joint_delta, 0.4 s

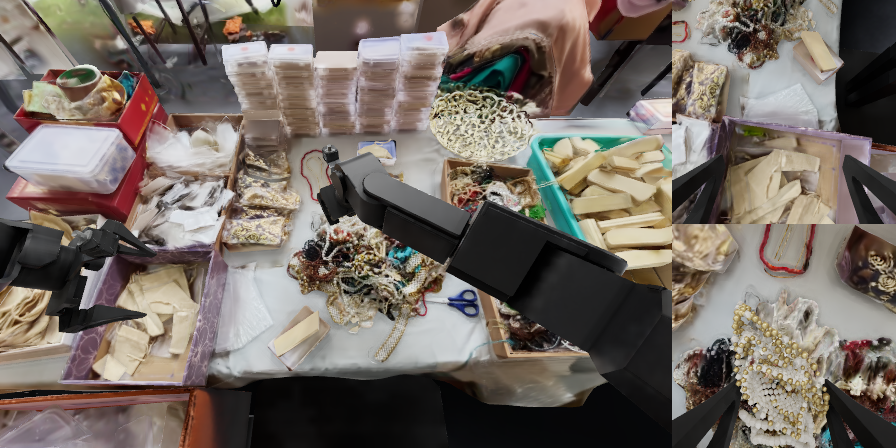R joints -36 7 64 -75 -37 -31 73, 560 15 108, 23 11 -97, 44 -90 0, 62. L joints 70 -82 -109 107 37 -39 -6, 360 321 222, 9 -56 -82, -99 -15 0, 93. Torso joints 20. Base. Camera 213 25 648, 50 1 -87, 0 -100 -1

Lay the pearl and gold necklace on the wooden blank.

R500539550433487627500459 L500500500500500500500501 B500500500
